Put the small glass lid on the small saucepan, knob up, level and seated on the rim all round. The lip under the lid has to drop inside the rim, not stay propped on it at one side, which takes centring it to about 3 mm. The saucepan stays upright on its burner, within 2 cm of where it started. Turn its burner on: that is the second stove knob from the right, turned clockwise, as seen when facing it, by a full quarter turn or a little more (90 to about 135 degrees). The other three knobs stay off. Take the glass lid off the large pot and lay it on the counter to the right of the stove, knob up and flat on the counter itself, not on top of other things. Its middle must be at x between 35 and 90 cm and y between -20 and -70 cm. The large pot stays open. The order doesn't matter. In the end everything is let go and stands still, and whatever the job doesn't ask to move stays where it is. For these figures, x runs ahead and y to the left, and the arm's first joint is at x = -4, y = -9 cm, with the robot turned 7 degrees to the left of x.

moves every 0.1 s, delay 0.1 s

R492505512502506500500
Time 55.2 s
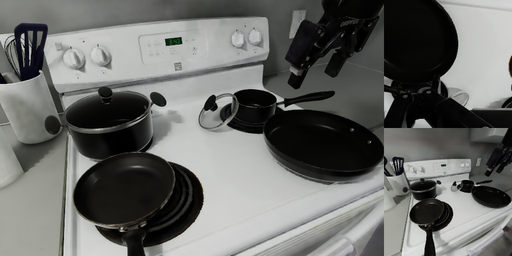C533 R552541348491597522412502452088e653462262

R484511523504511500500
R481513529505513499500
R475515536506516499500
R472515540506517499500
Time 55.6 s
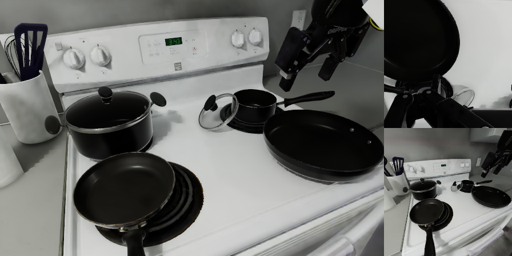C533 R550545352493596526409504460088e649461265

R468514543507519500495
R467515544507519500495
R466515545507519500495
R465515545506519500500
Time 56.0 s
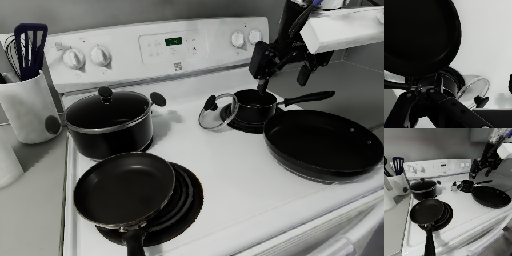C533 R543550363499594534403507477083e640460275

R464514545506519501500
R464515545506520501500
R466515544506520500500
R467515544506521500500
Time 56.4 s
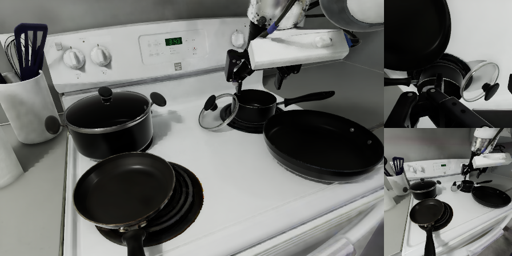C533 R536555373504592540401508492082e632461287

R467515544505521500496
R466515543505521500500
R465515543506521500495
R465516543506521500500
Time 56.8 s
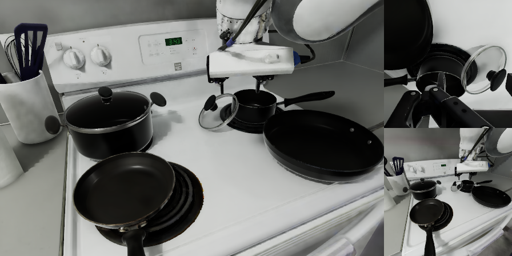C533 R528560386513589544401508514077e623468305

R466516544507521499500
R467516543507520499500
R474511533505515499500
R476510530505514499500
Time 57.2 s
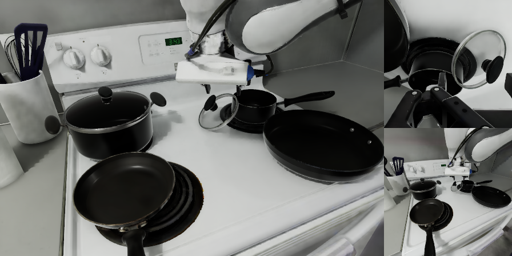C533 R520566396521586547405506532075e612477316

R480507528505513499500
R482504527505513499500
R484503523504511500500
R485503520504509500500
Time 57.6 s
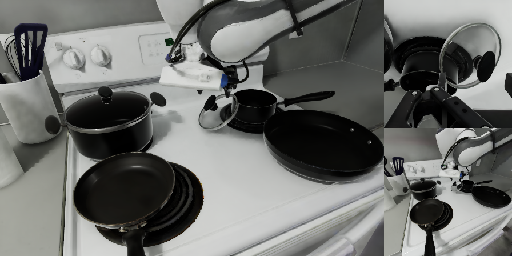C533 R515569403527584547410505542075e604486322

R488502517504508499500
R490500515503507499500
R491500514503507499500
R492499513503507499500
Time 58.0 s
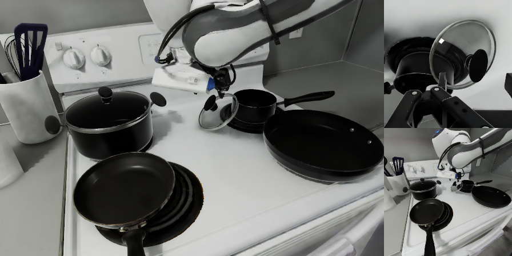C533 R512571407529584547412504548075e599492324

R492499513503506499500
R492499512503506499500
R494499510503505499500
R496498507503504499500
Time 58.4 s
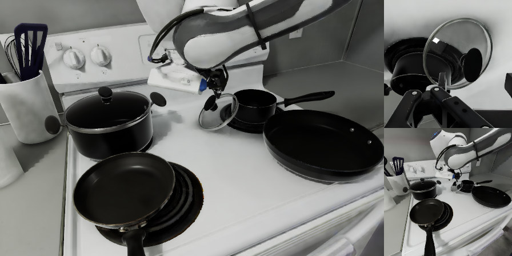C533 R511572409531583546414503551075e596496325

R498496505502503499500
R499495504502503499500
R500494504502502499500
R500495503502502498500
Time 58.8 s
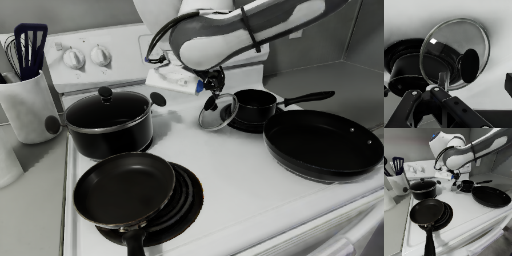C533 R510572410531583546415503552075e595498325

R500496503
R499498502
hold
hold
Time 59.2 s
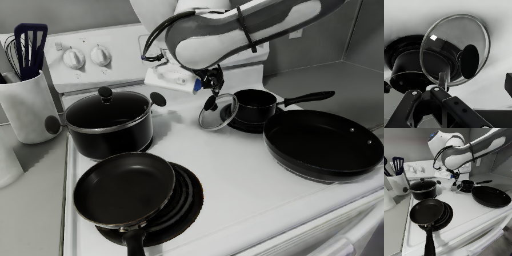C533 R510571410533582547416504554075e593499325

hold
hold
hold
hold
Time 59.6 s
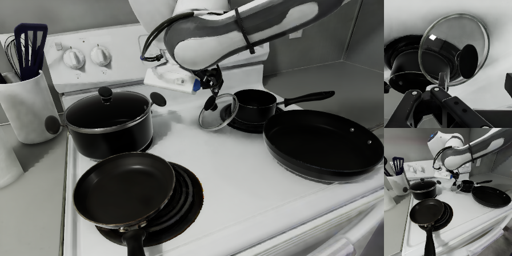C533 R509571411534581547416503554075e593501325

hold
R504508503498501497500
R507517507496503495500
R508523510495503493500
R505526512494502494500
R502524511494501495500
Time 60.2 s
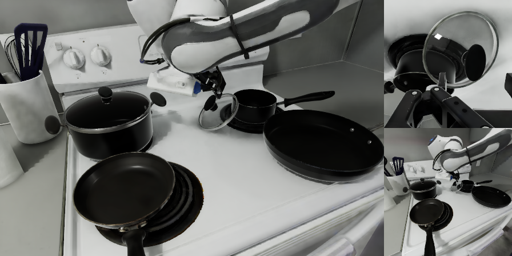C533 R513575412539580544418508557075e591504326

R500518508495500496500
R499513506495499498500
R499509504496499499500
R500508504497498500500
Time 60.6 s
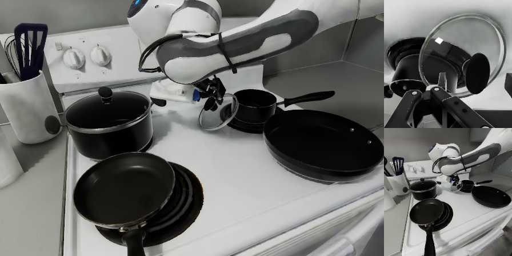C533 R514581415544580541420513559075e588512327

R502507504497498500500
R502508504497498500500
R502509504497498500500
R501508503497498500500
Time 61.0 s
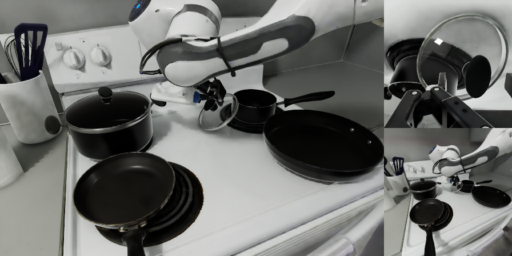C533 R515582416545580541421514559075e587514328

R500506503497497501500
R499504502497497501500
R498502502497497501500
R498502502497497501460
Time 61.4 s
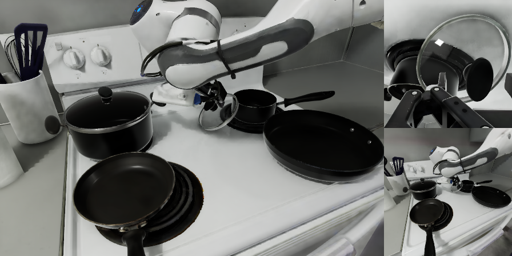C533 R515583416545579541421515559075e587514328

R498502502497497501460
R498502502497498502460
R498502502498499502460
R499502500498500502460
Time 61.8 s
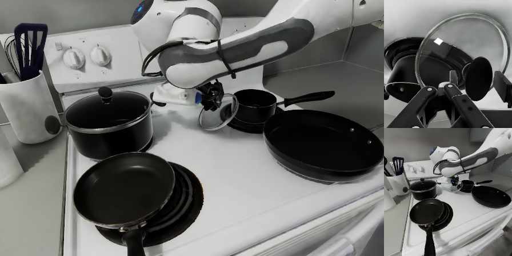C533 R515583417544580541420515557046e587514328

R499501499499500501460
R499501498499500501465
R499501498500500500465
R500501498500500500465
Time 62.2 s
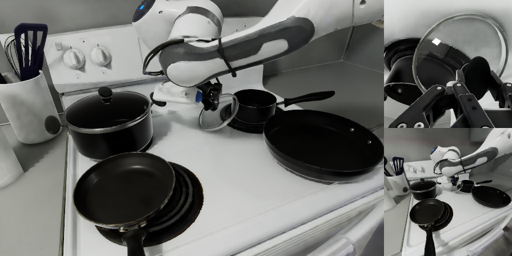C533 R515584417543581540419515557035e588514328

R500501498
R500501498
R500501498
R500501498
R500501498
R500501498
R500501498
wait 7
R502501500
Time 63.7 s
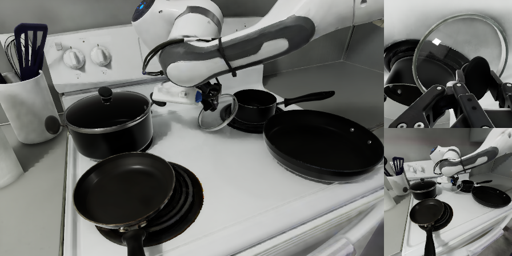C533 R514584417543581540419515556035e588514328

R502501500
R502501500
R500488500500501501490
R497474499
R495456499500500503490
R495438500501500504490
R510436504500499506490
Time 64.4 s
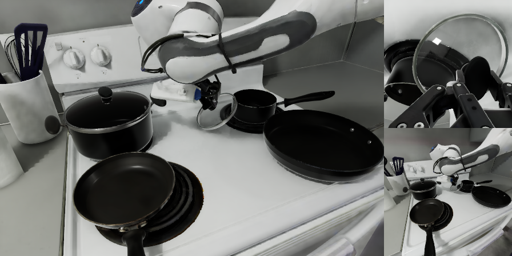C533 R513581416541582540419513557035e589512328

R525442508500498508490
R536455511499497508490
R547470513499496509490
R552481510499496509490
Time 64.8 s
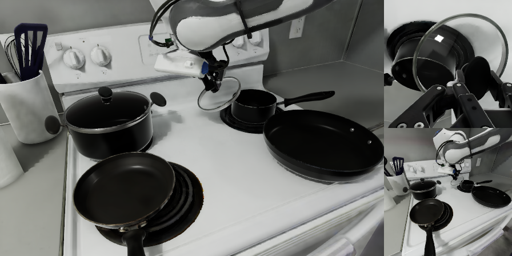C533 R516568418535585540418507557035e594502328

R553487506500495509490
R538488500501496506490
R533487497501495505490
R526485496502495505490
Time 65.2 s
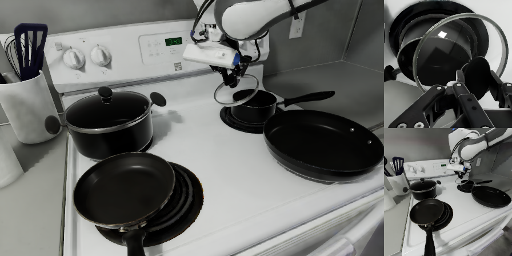C533 R531567423526589538417500556035e610487327

R522485498502495506490
R518483500502496505490
R515483502502496504490
R510483502502495504490
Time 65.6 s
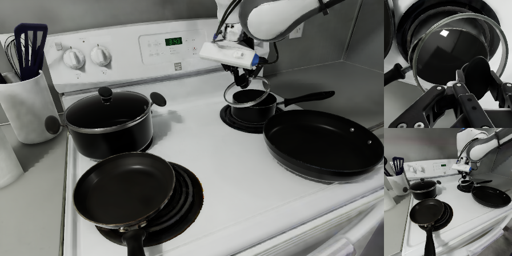C533 R539568423521590539417496556035e616480324

R506483502501495503490
R505483503501495503490
R503482503501494502490
R503482504502494502490
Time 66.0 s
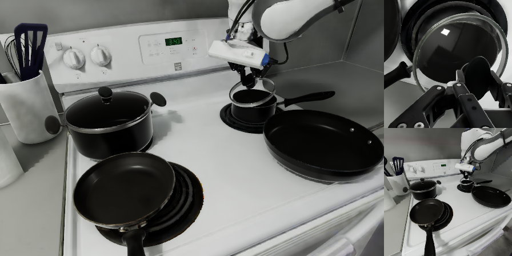C533 R543568423518590538418493556035e620477323

R504482504502494502490
R504483504502495501490
R502483504501495500490
R500483503501495499490
